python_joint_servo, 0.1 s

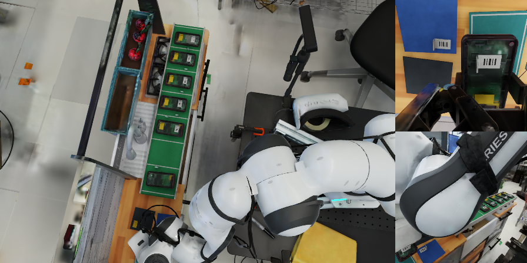R joints 17 61 15 -89 -46 154 57, 600 364 74, 19 1 -98, -12 99 -2, 59. Camera 455 201 1291, 5 -24 -97, -98 -19 0
arm.servo_j([0.292, 1.067, 0.262, -1.560, -0.794, 2.691, 0.994])
arm.gripper.move(0.059)

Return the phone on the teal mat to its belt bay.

arm.servo_j([0.157, 0.927, 0.295, -1.744, -0.785, 2.724, 0.926])
arm.gripper.move(0.019)
